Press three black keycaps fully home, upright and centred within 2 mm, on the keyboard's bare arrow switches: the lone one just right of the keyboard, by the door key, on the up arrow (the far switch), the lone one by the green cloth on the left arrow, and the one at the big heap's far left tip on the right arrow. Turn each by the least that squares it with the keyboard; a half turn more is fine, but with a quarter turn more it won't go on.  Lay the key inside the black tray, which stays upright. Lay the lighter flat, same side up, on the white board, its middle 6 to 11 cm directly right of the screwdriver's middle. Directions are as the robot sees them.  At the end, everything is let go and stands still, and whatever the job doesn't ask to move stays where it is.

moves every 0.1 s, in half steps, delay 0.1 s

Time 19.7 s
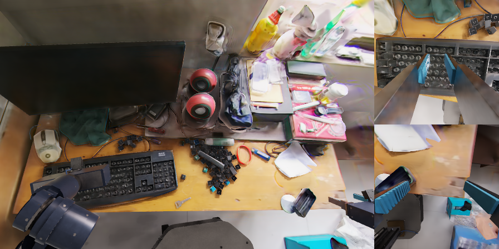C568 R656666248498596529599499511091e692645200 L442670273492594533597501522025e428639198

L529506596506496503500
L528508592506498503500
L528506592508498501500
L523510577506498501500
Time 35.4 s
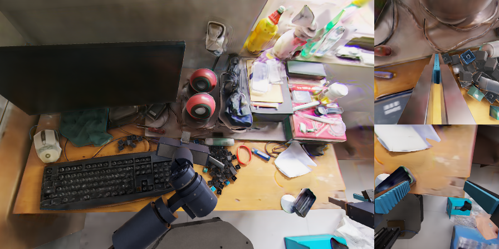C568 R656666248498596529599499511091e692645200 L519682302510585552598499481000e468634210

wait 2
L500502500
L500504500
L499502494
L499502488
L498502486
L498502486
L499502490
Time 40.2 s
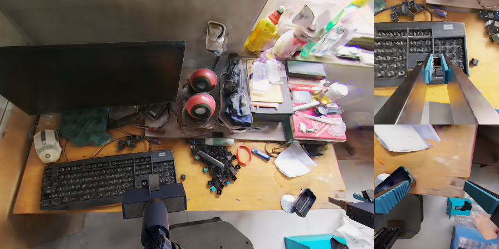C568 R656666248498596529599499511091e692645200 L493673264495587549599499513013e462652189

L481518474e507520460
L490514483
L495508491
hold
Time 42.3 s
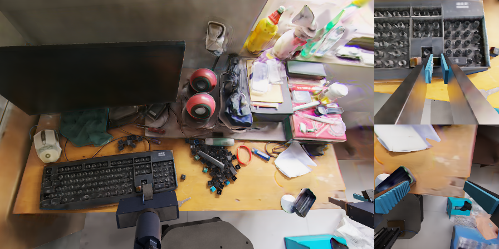C568 R656666248498596529599499511091e692645200 L489680259494587550599499514013e465657177

L500504500e519502490
L500500500
L500500500
hold
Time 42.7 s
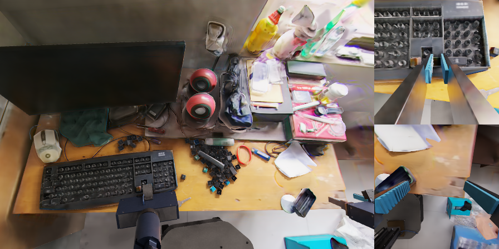C568 R656666248498596529599499511091e692645200 L489680259494587550599499514013e467658176

hold
L500502500500500500514
L500500500500500500506
hold
L500500500
hold
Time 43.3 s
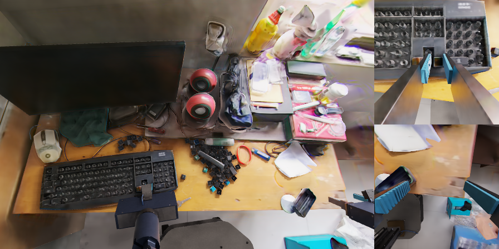C568 R656666248498596529599499511091e692645200 L489680258494587550599499514020e467658176

hold
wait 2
L500484500
L500468500
L525468507498512500500
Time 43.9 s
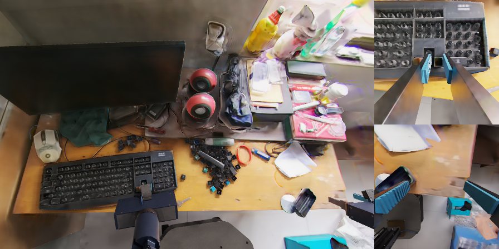C568 R656666248498596529599499511091e692645200 L488678258494587549599499514020e467657178

L551470514496526500500
L576482521492540501505
L594494527490548501506
L588502524490542501500
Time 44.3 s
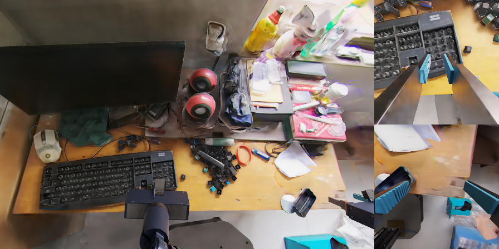C568 R656666248498596529599499511091e692645200 L501673261504589545600500491023e471652186

L572508518492536501500
L560512517496520500500
L549516516
L533516510
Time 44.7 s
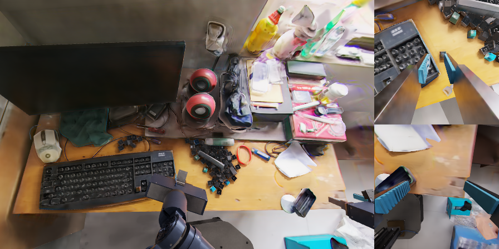C568 R656666248498596529599499511091e692645200 L516675266513591539595500470025e474648192

L522514504e493496509
L512506503e489496511
hold
hold
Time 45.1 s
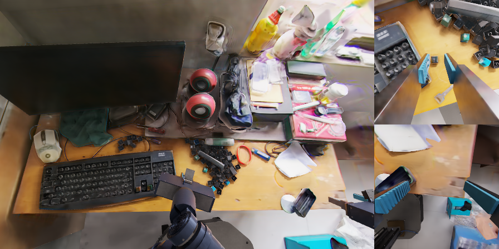C568 R656666248498596529599499511091e692645200 L520677267513591539595499470025e475647193

hold
L498512504
L495524506
L498524504
L498522502
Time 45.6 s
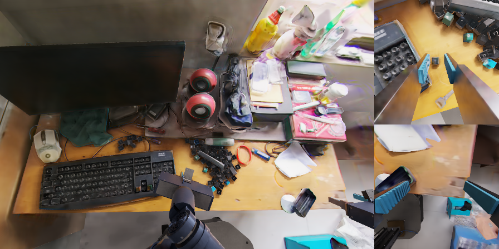C568 R656666248498596529599499511091e692645200 L520680268513591539595499470025e474648193

L500520502
L500518500
L500510500498498500475
L500502500498498500475
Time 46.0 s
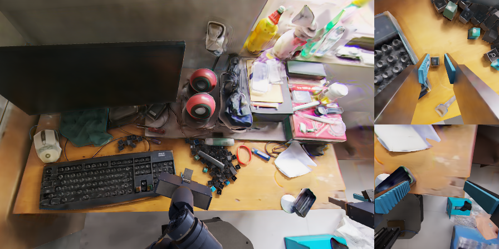C568 R656666248498596529599499511091e692645200 L520684268513591539595499470019e473649192

L500500500500500500487
L500500500500500502487
L500500500500500500487
hold
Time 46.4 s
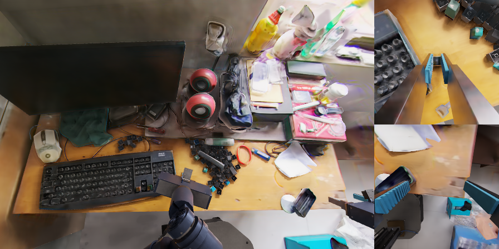C568 R656666248498596529599499511091e692645200 L520684268512591539596499471014e473648192

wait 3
L500486500
L500472500
L492456499500498500490
L482442498500496500490
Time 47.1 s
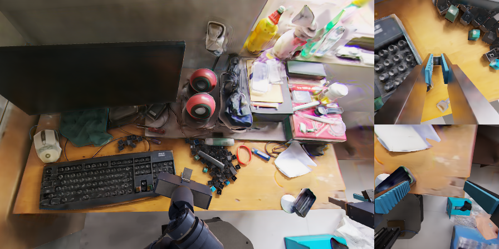C568 R656666248498596529599499511091e692645200 L519681268512591539596500471014e473648193

L449460492500480500490
L419480489502464500490
L411492486500462502490e471514491
L407496485500462502490e467512492
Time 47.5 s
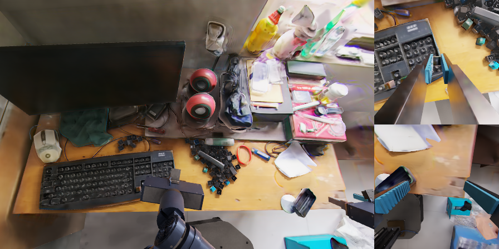C568 R656666248498596529599499511091e692645200 L507673266505591540599499489014e473648193

L417500489500468500490
L427506490500472500490
L443512491500484500490
L457518493
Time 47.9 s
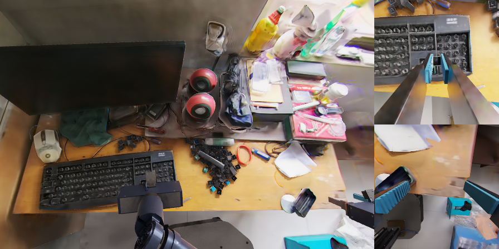C568 R656666248498596529599499511091e692645200 L490673264496591541599500512014e467650191

L470516495
L482512496
L492506499
hold
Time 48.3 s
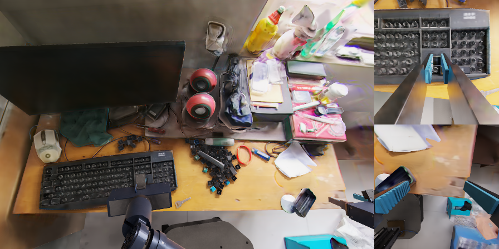C568 R656666248498596529599499511091e692645200 L484676262495591540599500513014e463652188

hold
hold
L498504500
L494510499
L496512500
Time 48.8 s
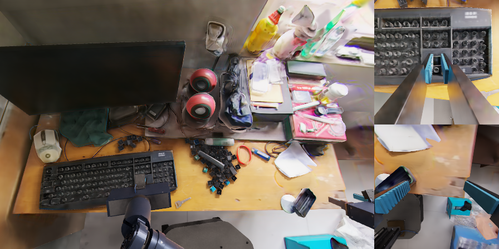C568 R656666248498596529599499511091e692645200 L484677262495591540599500513014e462652188

L500510500
L500506500
L500506500
L500506500
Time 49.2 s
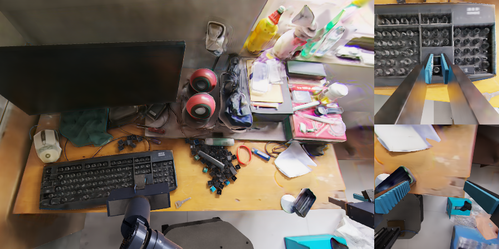C568 R656666248498596529599499511091e692645200 L484678262496591541599499513014e462653186

L498506500
L500504500
L500504500
L500504500
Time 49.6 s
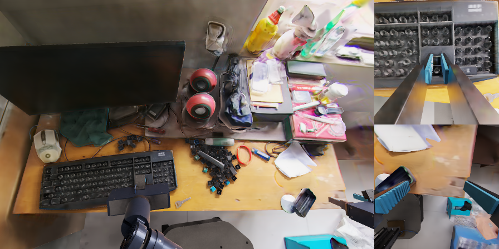C568 R656666248498596529599499511091e692645200 L484680262496591540599499512014e461654186

L500504498
hold
L500504500
L500504500
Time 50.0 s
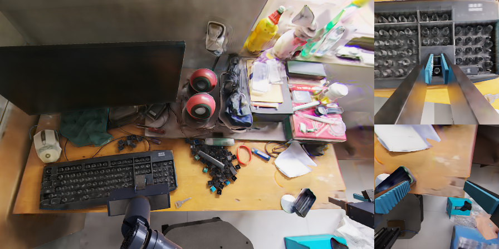C568 R656666248498596529599499511091e692645200 L484680262496591541599499512014e461654185

L500500500
hold
L500500498
L500498498
hold
R491500505498510504460 L500500500500500500514
R485502510495518506460 L500500498500500500508
R470504519493532509460e488490533 L500498498
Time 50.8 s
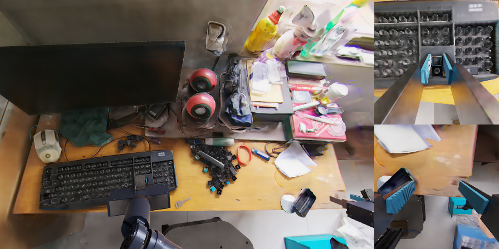C568 R655666248498596528600501506065e690645201 L484680262496591541599499512022e461654185

R459504527492546515474e481488540 L498498500
R452504535490554517489 L500482500
R448506534488560519500 L500464500
R442504536488560521500e455492539 L512460501500514500500
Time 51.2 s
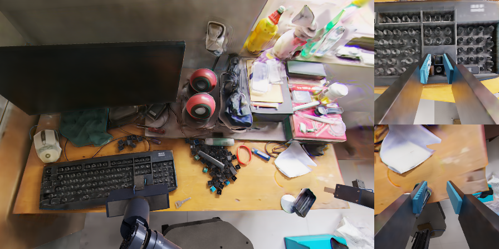C568 R646668254496597522594511468032e682645209 L483678262495591540599500513022e461653186

R444506536488560521500e470486537 L524464499502530498500
R445504538488560519500 L536472498502550496520
R444504536488560519500 L547480497502564496520
R444506536488560519500e461494522 L553480496503566494505
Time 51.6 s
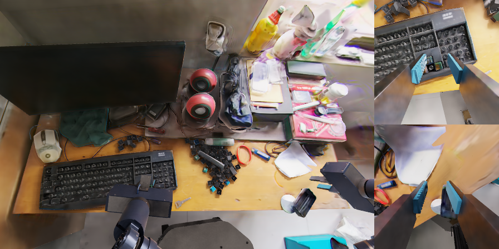C568 R635669262491598516566518427031e672644216 L490671261509591541599498483039e459651191

R444506536488560521500e469492521 L553480496503566494500
R445504538488560521500 L553480496502568496500
R444504536488560519500 L551480496502568496500
R444504536488560519500 L551480496505568494500
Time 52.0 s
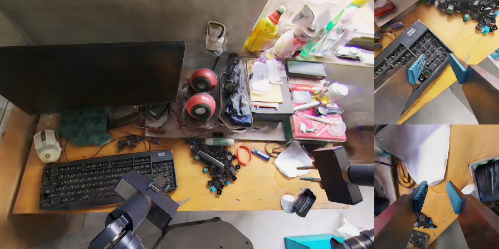C568 R623671270483598513521516404031e663643219 L502667260532589532576496436042e453647196

R444506536488562521500 L553480496503568494500
R446506536488560521500e463498504 L551480496503566494500
R446506536488558519500e466498502 L551478496503568494500
R454510531490548515500 L551478494502568496500
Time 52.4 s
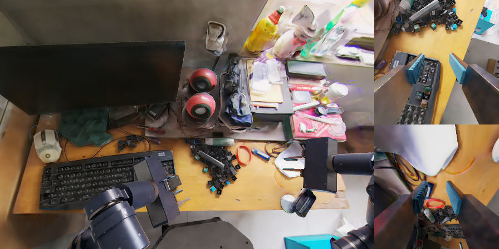C568 R611672278475596514472507404031e653643220 L513663259547587513533496406042e449639205

R459512526493538511500 L553478494502568496500
R461516524497520506500 L549480495502564496500
R461520524 L545480497502558496500
R472518519 L539482496502548496500
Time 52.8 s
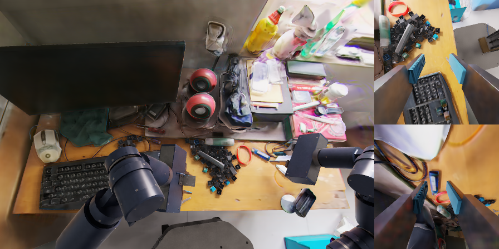C568 R602675284471594517450500413031e646643220 L523659258550586489482498402042e452627215

R483512512 L530486497500538498500
R491506507 L520490498500526498500
L514492500502516498500
L506496499502508500500
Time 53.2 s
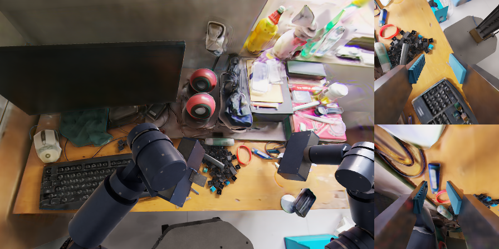C568 R599678286471594517450500413031e645642221 L529657258548585478458500409042e458617221

hold
hold
hold
R498512504
R497524508
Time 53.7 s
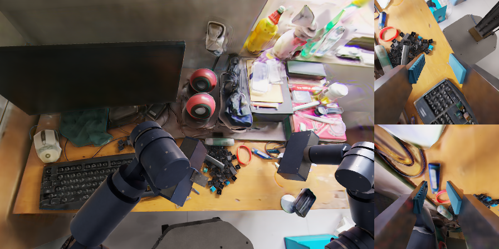C568 R598678287471594517450500413031e645642221 L529657258547585477456500410042e459616222

R497526506500502500500
R498524502
R500522500
R500520500
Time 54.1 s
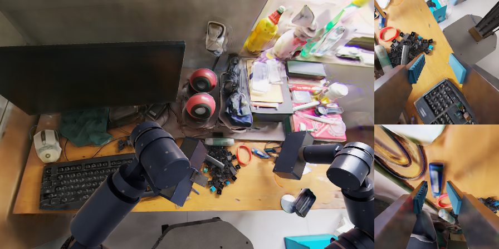C568 R598683288471594518450501414031e645643220 L529657258547585477456500410042e459616222

R500510498500500502469
R500502498500500500469
R500502500498500500481
R500500500498500500481
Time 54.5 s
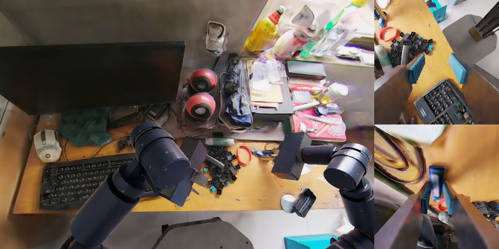C568 R598685288471594518450501414019e645644219 L529657258547585477456500410042e459616222

R500500500500500500481
hold
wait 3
R500486500
R500470500
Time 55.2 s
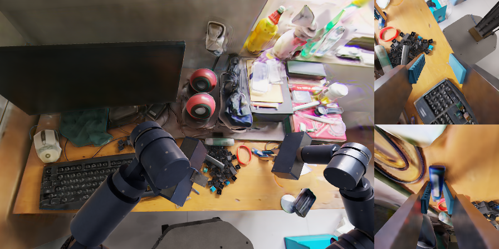C568 R598684288471594517450501414019e645643219 L529657258547585477456500410042e459616222

R498448500
R498434500
R479436486
R461442473
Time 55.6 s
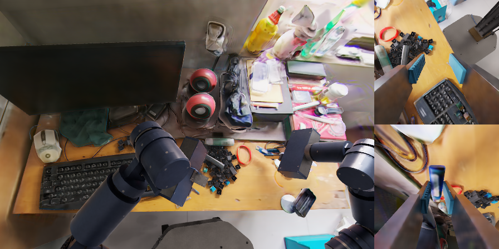C568 R597673287471594517449500414019e643640222 L529657258547585477456500410042e459616222

R440466457500498500490
R424486445500496500490
R416494438
R416494440500496500490
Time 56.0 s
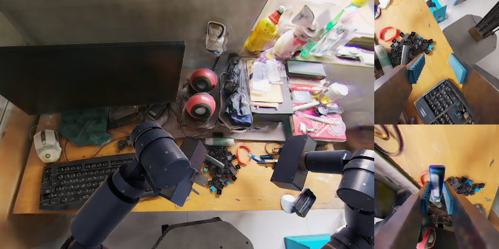C568 R583666278471594517450500413019e633639221 L529657258547585477456500410042e459616222

R418494440
R416494438502496500490
R416496438e470494484
R420496441500496500490e477490491
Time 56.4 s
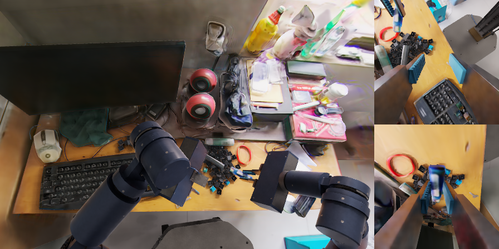C568 R565665264471594517452501412019e623638215 L529657258547585477456500410042e459616222

R422496445
R418494446500496500490
R421494467
R429498488e481466524
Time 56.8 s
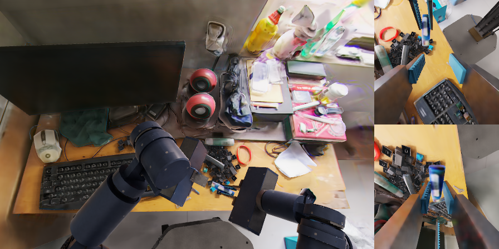C568 R548665253471594516455501411019e615635212 L529657258547585477456500410042e459616222

R439496505e494462538
R452498519
R468500513
R477496507
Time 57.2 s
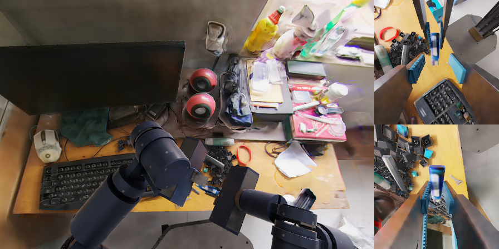C568 R537665255471594516454501411019e612628217 L529657258547585477456500410042e459616222

R489498505e509484523
Re514490522
hold
hold
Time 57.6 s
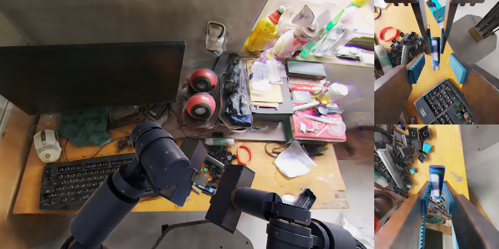C568 R535665255471594516454501411019e612626219 L529657258547585477456500410042e459616222

hold
hold
hold
L502514502
L502526504
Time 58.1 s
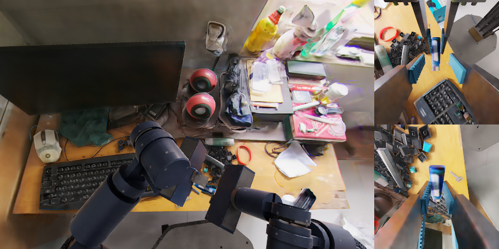C568 R534664255471594516455501411019e612626219 L529657258547585477456500410042e459616222

L502528502498502500500
L502526500
L500522500
L500518500
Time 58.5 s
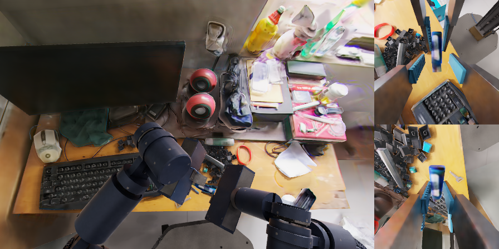C568 R534664255471594516455501411019e612626219 L530662258547585476455499411042e460617221

L500510500500500500460
L500504500500500500460
L500500500500500500472
L500500500500500500471
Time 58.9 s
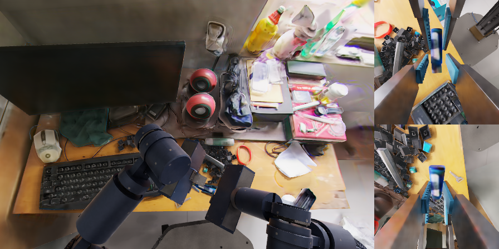C568 R534664255471594516455501411019e612626219 L530664258547585476455499411029e460618221

L500502500500500500471
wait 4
L500500500500500500514
L500500502500500500508
hold
hold
hold
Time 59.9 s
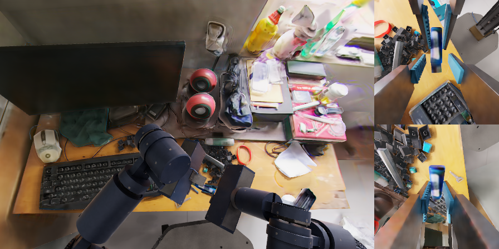C568 R534664255471594516454501411019e612626219 L530665258547585475455499411038e460618221

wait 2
L496500502
L494500501
L496502502
L496504502
L498502502500500500462
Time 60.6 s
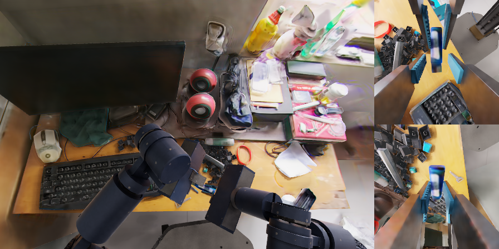C568 R534664255471594516454501411019e612626219 L529665258547585475454499411037e460618221

L500500500500500500462
L500500500500500500481
L500500500500500500482
L500500500500500500482
L500500500500500500482
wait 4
R500500500500498500517
R500500500500498500517
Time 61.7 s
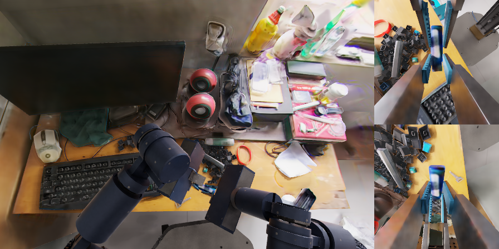C568 R534664255471594516455501411023e612626219 L529665258547585475455499411019e460618221

R500500500500500500510
hold
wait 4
R513500493 L485500506
R526500487 L472500513
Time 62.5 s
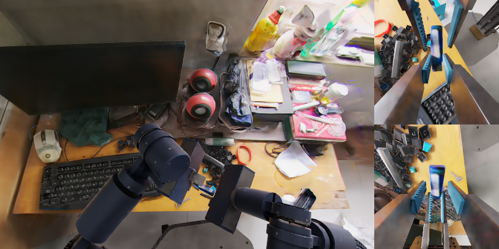C568 R534664255470594516455501411036e613626219 L529665259547585476455500411019e459618221

R547500479 L463502528500490500490
R565500473e557532513 L455502539500482500490
R583498477498480496500e571520530 L467504541500460500490
R598496487499458492500 L484506538500440500490
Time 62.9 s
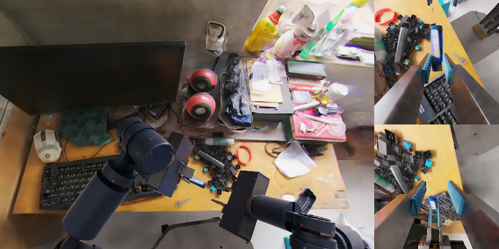C568 R545663250470594515458501409036e621631221 L521665265550585481465499406019e455619220

R600494489497454490500 L488510537500436500490
R598492491497452488500 L492510539500436500490
R589492492499456490500 L493508542502438500490
R581492493499460490500 L492508539502436500490
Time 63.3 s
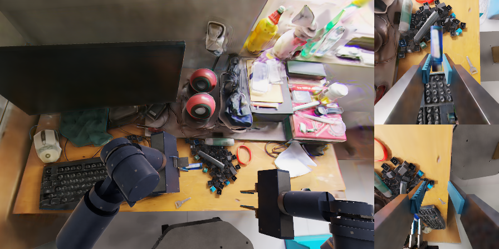C568 R566662247474597503494502400036e634632227 L518666274552585507515499401019e452630213

R565494495499468492500 L492508539500436500490
R553494496499476494500 L491510541500438500490
R539496496498482496500 L493508542502436500490
R524498499500488498500e528488515 L491506541502436502490
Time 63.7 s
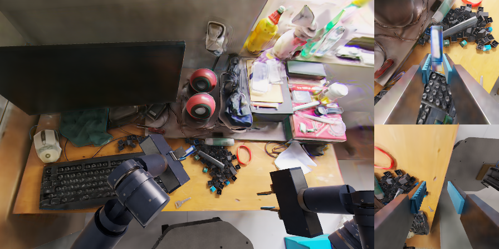C568 R580661246480598497517500401036e642631230 L516668284542585531561499421019e456637207

R512500499e524486515 L492506539500436502490
L493506540500436500490
L491508541502436500490
L493506540502436500490
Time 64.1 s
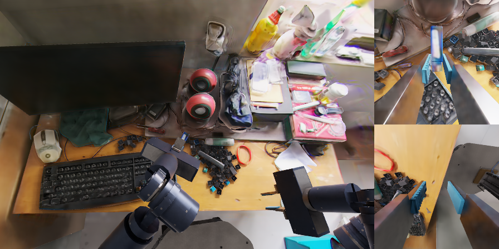C568 R582661246481598496521500402036e645630232 L514670292521585548592499461019e468639205

L494508536500440502490e540472517
L492510531500444502490e531464526
Re511490509 L490510533502458502490
Re511488509 L492514531502472500490
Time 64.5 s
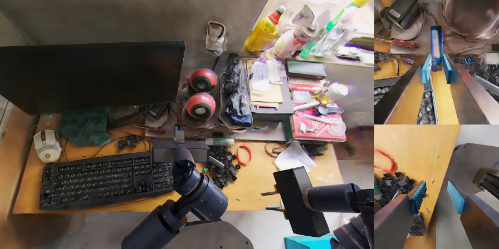C568 R582661246481598496521500402036e646630232 L512673300498586552600499504019e476633207

L490524535500486500490
L490526539e477472530
L491520529e471478527
L492514519
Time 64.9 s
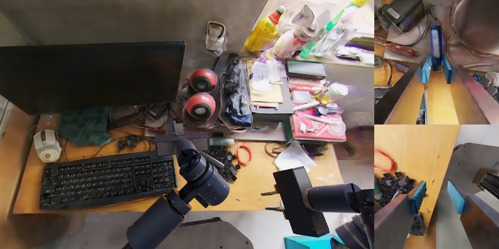C568 R582661246481598496521500402036e647629233 L511677307494585552599499514019e477628212

L497508508
hold
hold
hold
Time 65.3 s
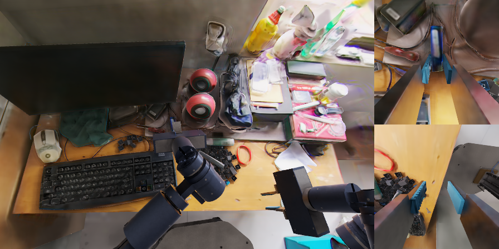C568 R582661246481598496521500402036e647629233 L509679309493585552599500514019e476627213

L500500502
L498502504
L498502504
L500502504
L500502504e485490512
L498502504e480488514
